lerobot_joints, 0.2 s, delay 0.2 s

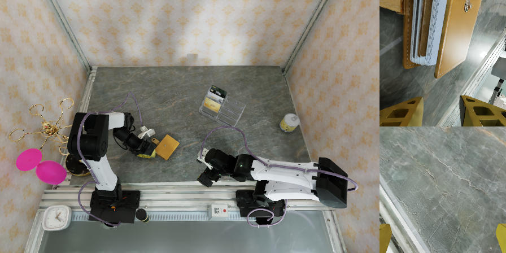R joints 67 61 28 -26 8 8, 120 -80 56, 32 41 -86, 83 -56 4, 92. L joints -1 103 49 -58 45 27, 183 164 33, -34 -68 -65, -20 -63 75, 28. Camera -189 15 960, 49 -2 -87, -1 -100 2
{"right_j1.pos": 66.8, "right_j2.pos": 61.4, "right_j3.pos": 28.1, "right_j4.pos": -26.5, "right_j5.pos": 7.8, "right_j6.pos": 8.4, "right_grip.pos": 99, "left_j1.pos": -1.1, "left_j2.pos": 103.1, "left_j3.pos": 48.8, "left_j4.pos": -58.5, "left_j5.pos": 44.8, "left_j6.pos": 26.8, "left_grip.pos": 30}

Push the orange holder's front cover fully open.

{"right_j1.pos": 67.4, "right_j2.pos": 58.2, "right_j3.pos": 28.8, "right_j4.pos": -20.2, "right_j5.pos": 8.8, "right_j6.pos": 9.9, "right_grip.pos": 100, "left_j1.pos": -0.6, "left_j2.pos": 104.0, "left_j3.pos": 48.6, "left_j4.pos": -55.9, "left_j5.pos": 48.5, "left_j6.pos": 28.1, "left_grip.pos": 30}
